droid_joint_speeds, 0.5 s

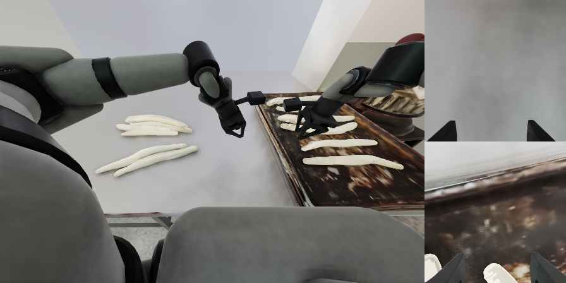R joints -79 86 -69 -129 21 40 -68, 394 -247 128, 5 16 -99, 98 -19 2, 37. L joints -73 47 -59 -128 58 60 -27, 401 -33 130, 6 -49 -87, -99 -13 0, 40. Torso joints 577. Base. Camera 66 61 422, 70 0 -72, 0 -100 0

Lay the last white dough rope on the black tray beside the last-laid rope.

[0.09, -0.85, 0.23, 0.03, 0.04, 0.66, 0.09, 0.58, 0.13, 0.83, 0.08, 0.00, -0.59, -0.61, -0.87, 0.54, 0.000, 0.000, 0.000, 0.000]
